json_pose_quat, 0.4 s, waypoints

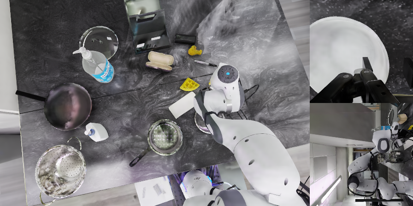R 499 -209 43, 3 -21 -98, -14 97 -21, 42. Camera 364 145 935, 15 -2 -99, -23 -97 -2
{"arm": {"position": [0.499, -0.209, 0.043], "rotation": [0.006, -0.070, 0.992, -0.104], "gripper": 0.042}}

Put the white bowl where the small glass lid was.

{"arm": {"position": [0.497, -0.210, 0.041], "rotation": [0.007, -0.068, 0.992, -0.103]}}
